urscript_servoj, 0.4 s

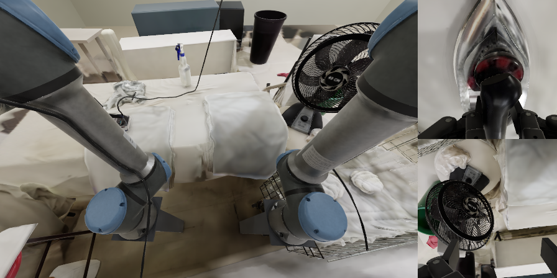R joints 1 -93 28 -23 -62 88, 261 -538 721, 47 3 -88, -3 100 2, 87. L joints -33 -103 -107 -76 70 -38, 446 571 131, 16 -39 -91, 98 14 11, 31. Camera -49 3 660, 57 3 -82, 3 -100 -1
servoj([0.0168, -1.6228, 0.4810, -0.4071, -1.0802, 1.5418]) # right
rq_move(1) # right
servoj([-0.5841, -1.7906, -1.8596, -1.3187, 1.2207, -0.6666]) # left
rq_move(166) # left

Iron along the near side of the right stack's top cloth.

rq_move(0) # right
servoj([-0.5443, -1.8352, -1.8017, -1.3608, 1.2221, -0.6229]) # left
rq_move(255) # left
